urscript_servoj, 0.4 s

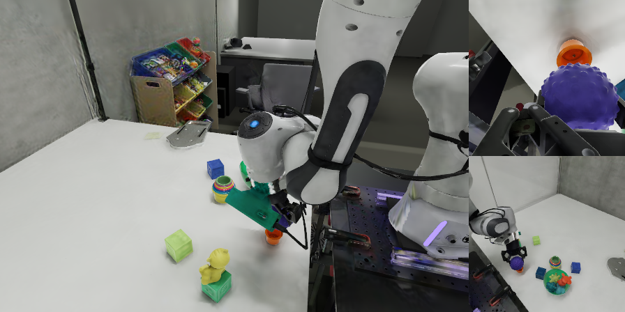R joints 52 27 -36 -153 4 159 133, 342 6 103, -18 -31 -93, 87 -49 -1, 74. Camera 326 550 640, 21 -81 -54, -97 -26 0
servoj([0.9110, 0.4695, -0.6348, -2.6637, 0.0681, 2.7680, 2.3169])
rq_move(40)

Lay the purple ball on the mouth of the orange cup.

servoj([0.8442, 0.5246, -0.5631, -2.6324, 0.1140, 2.8154, 2.2973])
rq_move(155)
